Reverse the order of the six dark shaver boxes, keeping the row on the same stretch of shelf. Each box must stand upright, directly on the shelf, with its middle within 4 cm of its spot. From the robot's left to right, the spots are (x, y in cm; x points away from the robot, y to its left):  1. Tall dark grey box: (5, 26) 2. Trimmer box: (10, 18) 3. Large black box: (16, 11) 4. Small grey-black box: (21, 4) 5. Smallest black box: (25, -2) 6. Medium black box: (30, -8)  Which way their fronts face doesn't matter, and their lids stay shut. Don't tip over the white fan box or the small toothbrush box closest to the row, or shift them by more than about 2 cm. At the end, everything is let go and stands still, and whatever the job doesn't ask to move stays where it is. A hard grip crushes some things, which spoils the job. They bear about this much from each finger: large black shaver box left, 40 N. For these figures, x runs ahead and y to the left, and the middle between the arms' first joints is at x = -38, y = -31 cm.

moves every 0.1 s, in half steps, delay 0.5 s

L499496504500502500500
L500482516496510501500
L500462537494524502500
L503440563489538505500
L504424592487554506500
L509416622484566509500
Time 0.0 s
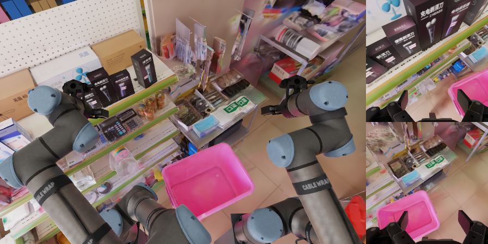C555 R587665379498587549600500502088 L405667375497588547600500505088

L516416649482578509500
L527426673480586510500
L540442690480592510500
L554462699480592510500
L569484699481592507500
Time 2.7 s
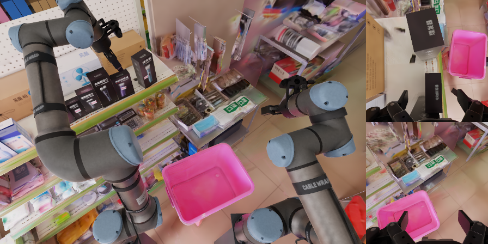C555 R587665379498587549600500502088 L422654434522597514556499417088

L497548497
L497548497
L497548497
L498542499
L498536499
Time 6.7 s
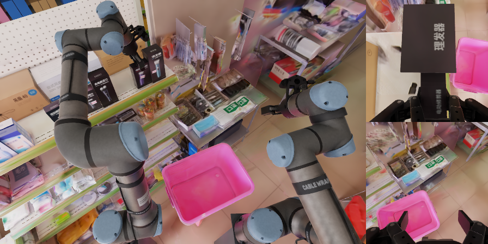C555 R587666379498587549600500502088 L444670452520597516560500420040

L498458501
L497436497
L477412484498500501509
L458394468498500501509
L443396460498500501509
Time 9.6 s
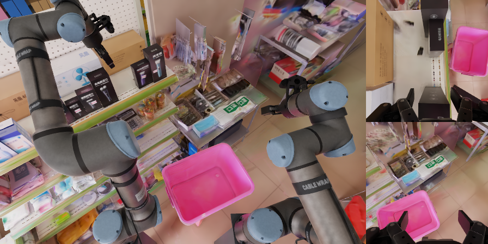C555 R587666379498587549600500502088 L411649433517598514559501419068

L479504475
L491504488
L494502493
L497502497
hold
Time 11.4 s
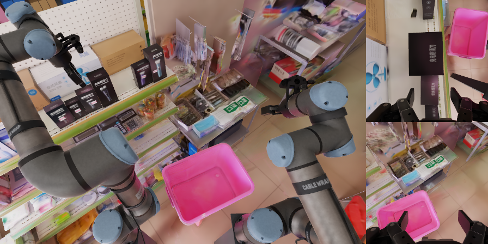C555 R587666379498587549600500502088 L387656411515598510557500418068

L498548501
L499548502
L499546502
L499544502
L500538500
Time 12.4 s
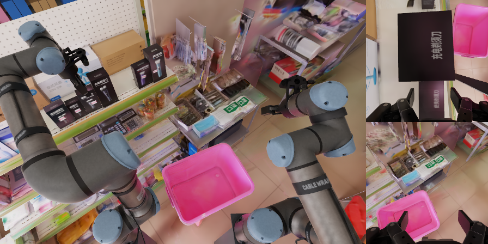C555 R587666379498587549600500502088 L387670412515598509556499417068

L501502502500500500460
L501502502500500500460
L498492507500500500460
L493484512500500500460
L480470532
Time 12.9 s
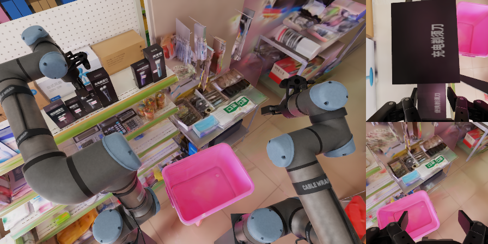C555 R587666379498587549600500502088 L386673411515598509556500417051

L466456549
L445438573500496500490
L427424590500492500490
L422422594500490500490
L421424590500488500490
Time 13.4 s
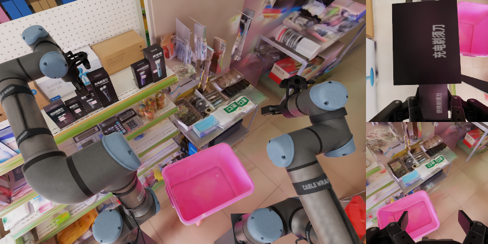C555 R587666379498587549600500502088 L386673412514599509556500417044

L441446564500490500490
L460464542500492500490
L477480523
L486490510
L493496504
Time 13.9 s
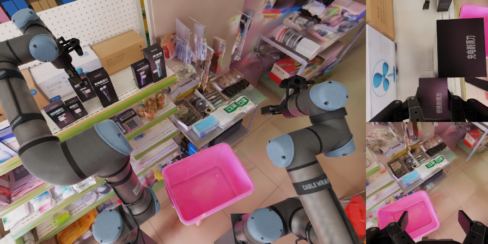C555 R587666379498587549600500502088 L377662424514599510558500418044

L494498502
hold
hold
hold
hold
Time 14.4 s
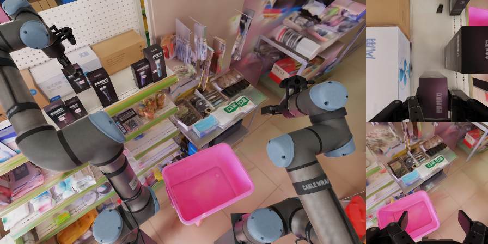C555 R587666379498587549600500502088 L372658430514599510560500420044

hold
hold
L541498535
L634494604
L736492666
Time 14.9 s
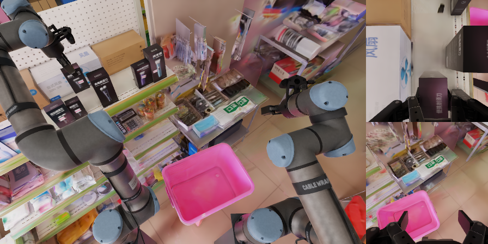C555 R587666379498587549600500502088 L372658430514599510561500421044

L719494649
L671496611
L657500588
L607500556
L575500538
L545500521
L524500510
L512500505
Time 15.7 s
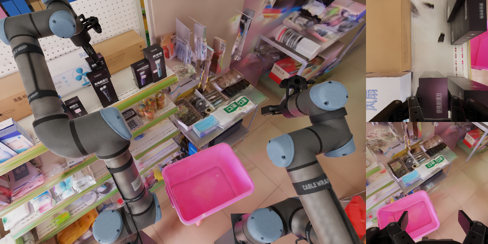C555 R587666379498587549600500502088 L398657449514599510561500421044

L507500502
hold
hold
L496500499
L496500499
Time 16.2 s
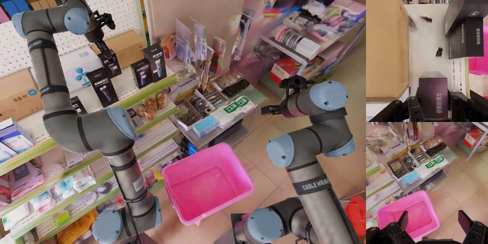C555 R587666379498587549600500502088 L407657453514599510561500420044

L496500499
L496500499
L496500499
hold
hold
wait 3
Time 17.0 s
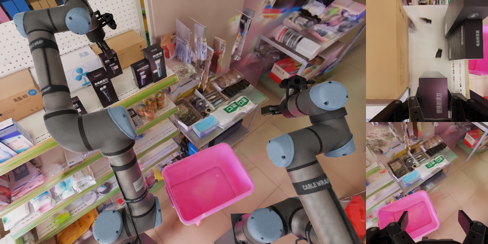C555 R587666379498587549600500502088 L408657454514599510560500420044

L509508494
L515516488
L520524482
L523528479
L527530476
L526530474
L528530472
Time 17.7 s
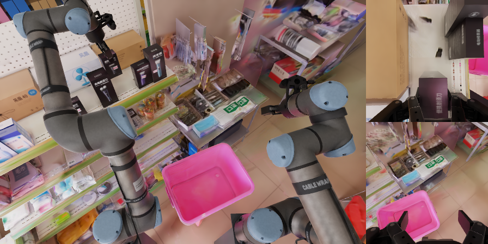C555 R587666379498587549600500502088 L408658453514599510561500420044

L527528470
L526528468
L525526468
L524526466
L524526466
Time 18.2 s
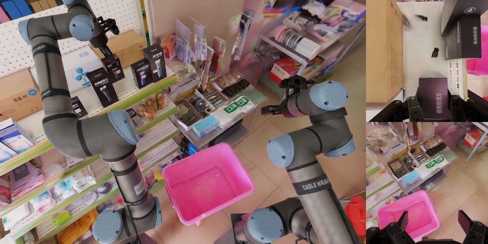C555 R587666379498587549600500502088 L411662450514599510561500420044

L524526466
L526526466
L526524466
L519524464
L513522463
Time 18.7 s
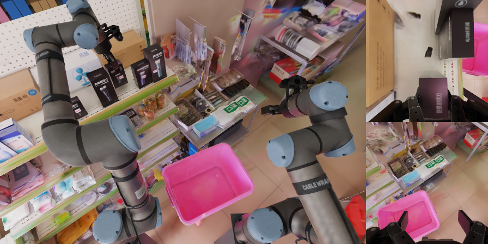C555 R587666379498587549600500502088 L414667445514599510561500420044

L499516465
L487512466
L475506468
L467504470
L465502470
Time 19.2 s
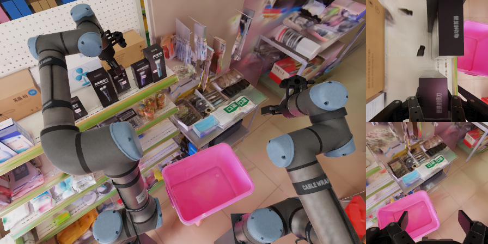C555 R587666379498587549600500502088 L418671439514599510561500420044

L465502472
L471504479
L477508484
L485506490500500500520
L490506494500500500520
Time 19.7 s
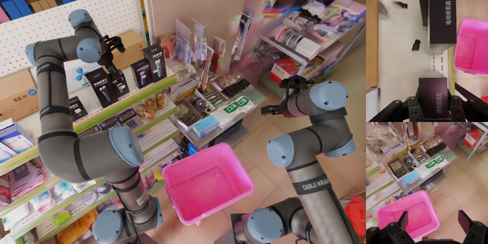C555 R587666379498587549600500502088 L416672435514599510561500420044

L495504497500500500520
L498502499500500500520
L498490501502500499519
L500478500
L498452499
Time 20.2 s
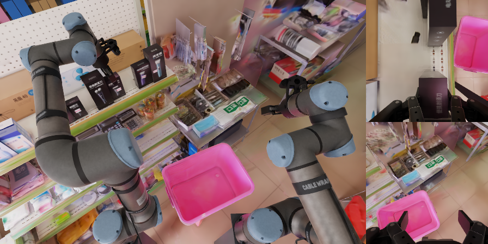C555 R587666379498587549600500502088 L411673432514599510561500420044

L498426499
L482396486
L467376478
L459374470
L454378467
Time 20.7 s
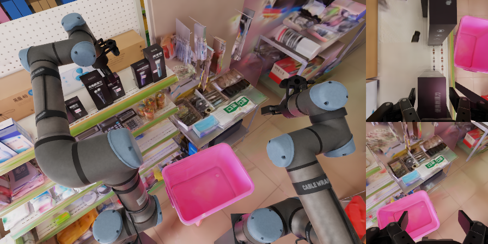C555 R587666379498587549600500502088 L411672431514598510561500420064

L464412475
L476442482
L487468489
L495484495
L498494499
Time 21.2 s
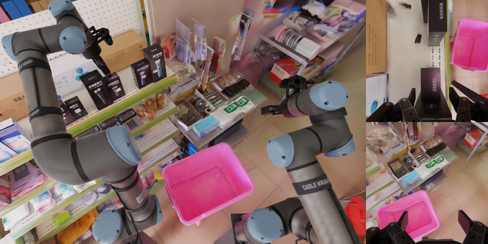C555 R587666379498587549600500502088 L408657429514598511561500420064

hold
hold
hold
hold
L478504487
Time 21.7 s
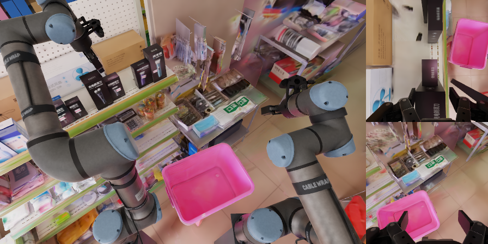C555 R587666379498587549600500502088 L404648426514598511561500420064

L427510454498502501500
L367518408
L323526362
L312532338500504500500
L341530351
L391522391
L435514431
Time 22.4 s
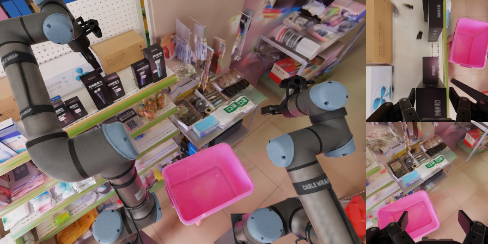C555 R587666379498587549600500502088 L401649425514598510560500420064

L467508463
L485504481
L494502491
L499500496
hold
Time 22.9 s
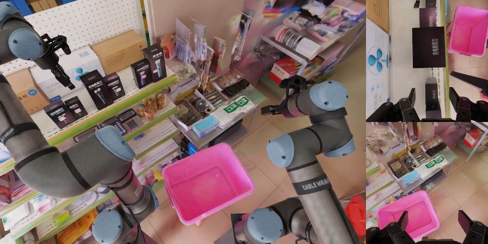C555 R587666379498587549600500502088 L377653405514598510559499419064

hold
hold
hold
hold
L500512500
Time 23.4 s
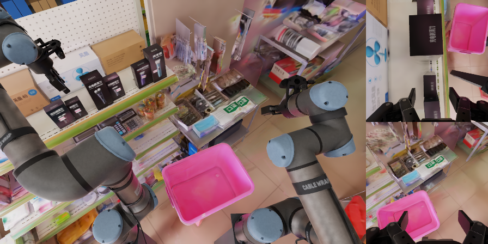C555 R587666379498587549600500502088 L374653401514598510559500419064

L500524500
L500536500
L500542500
L500546500500498500500
L500548500
L499550498
L498550499
L498550499
L498550499
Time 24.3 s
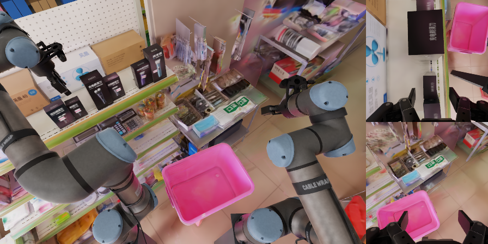C555 R587666379498587549600500502088 L374658401514598510559500419064

L498550499
L498550499500498500500
L498550499
L498550499
L500550500
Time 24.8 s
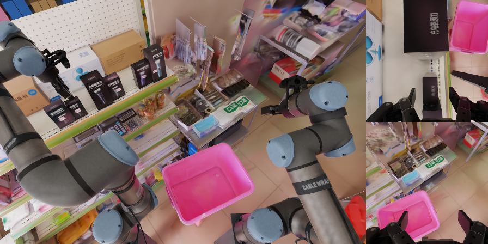C555 R587666379498587549600500502088 L374664401514598510559500420064

L500550500
L500542500
L500534500
L500528500
L499524498
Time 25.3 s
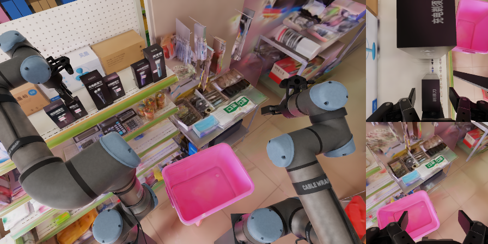C555 R587666379498587549600500502088 L374673401514598510560500420064

L499518498500500500460
L499512498500500500460
L498506501500500500460
L498504501
L498502501500500500460
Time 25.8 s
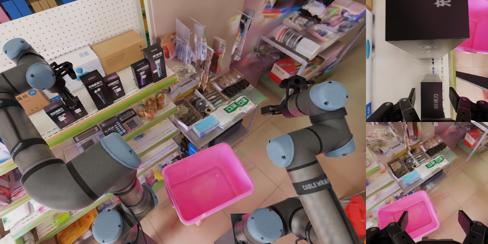C555 R587666379498587549600500502088 L374678401514598510560500420064

L498502501500500500462
L499496504500500500464
L498488509500500500464
L497476528500500500464
L496466545
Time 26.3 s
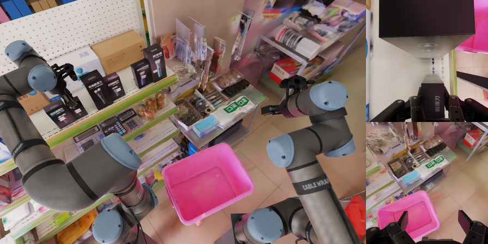C555 R587666379498587549600500502088 L374679401514598511560500420037

L487450568
L478438587
L458430590
L440424591
L432428579
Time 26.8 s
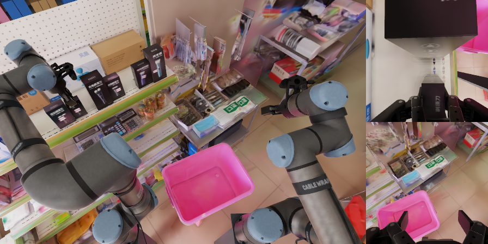C555 R587666379498587549600500502088 L373678402514598511560500420036

L431434567
L448452545
L464470528
L479484516
L489492507
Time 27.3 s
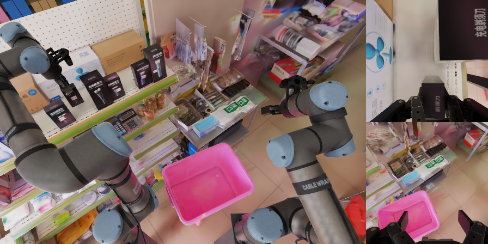C555 R587666379498587549600500502088 L367668415514598511560500420036

L495496504
hold
hold
hold
hold
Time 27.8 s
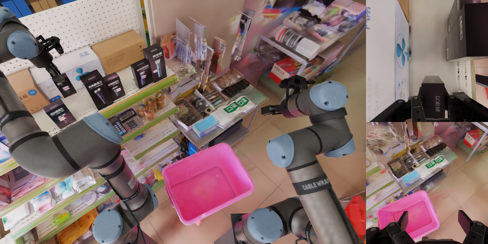C555 R587666379498587549600500502088 L361663421514598511560500420036

hold
L518500520
L566500573
L640504642
L723508702
